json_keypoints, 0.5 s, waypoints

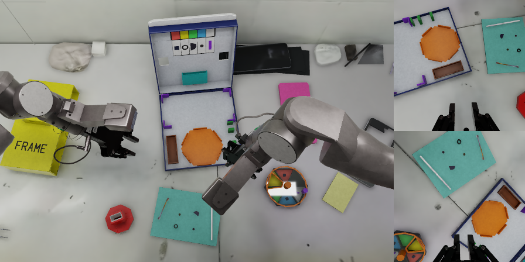R 340 -84 112, 2 23 -97, 67 72 18, 12. L 392 143 91, -10 -58 -81, -98 18 0, 26. Camera 149 -1 863, 34 -1 -94, 0 -100 1
{"right": {"points": [337.1, -111.4, 229.3, 329.0, -95.6, 109.6, 350.2, -72.7, 115.4]}, "left": {"points": [404.2, 212.5, 188.0, 369.4, 147.4, 90.6, 414.6, 139.4, 90.7]}}

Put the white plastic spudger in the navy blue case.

{"right": {"points": [327.4, -82.3, 204.7, 301.0, -77.6, 86.7, 313.0, -49.6, 89.1]}, "left": {"points": [404.2, 212.0, 187.8, 369.6, 146.8, 90.4, 414.6, 138.9, 90.5]}}
